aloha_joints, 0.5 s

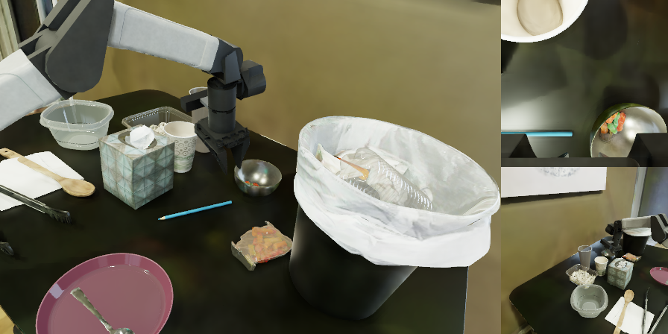R joints -11 150 135 -64 -6 -87, 532 -129 90, 21 7 -98, 95 -23 19, 35. Camera 55 -490 474, 71 46 -53, 62 -77 15
[-0.191, 2.620, 2.361, -1.114, -0.105, -1.526, 0.47]

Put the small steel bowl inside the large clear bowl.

[-0.205, 2.626, 2.391, -1.115, -0.089, -1.550, 0.46]
